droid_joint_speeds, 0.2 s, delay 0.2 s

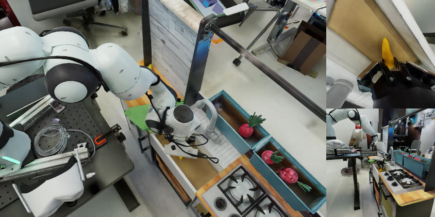R joints -13 74 -8 -85 33 158 -94, 582 -237 -57, 5 5 -100, -75 66 -1, 34. Camera 306 -534 970, 27 42 -87, 84 -55 -1

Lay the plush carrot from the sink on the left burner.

[-0.03, -0.55, -0.16, -0.29, 0.03, -0.20, 0.28, 1.00]
